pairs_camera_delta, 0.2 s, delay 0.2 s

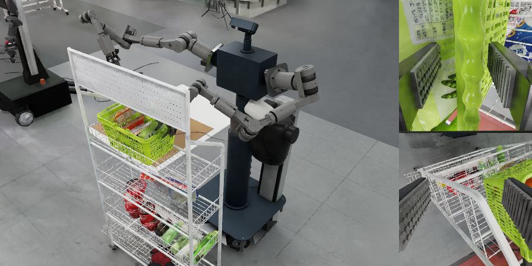R -456 -349 2089, 37 89 27, 52 4 -86, 60. L -182 -5 1781, -48 51 72, 67 74 -7, 40. Camera 1192, 0 -83 -56

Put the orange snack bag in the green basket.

R: position x=+0 y=+0 z=+0 grip=+2 | L: position x=+0 y=-1 z=+0 rotation rx=-0.2 ry=+0.2 rz=+0.2 grip=+2
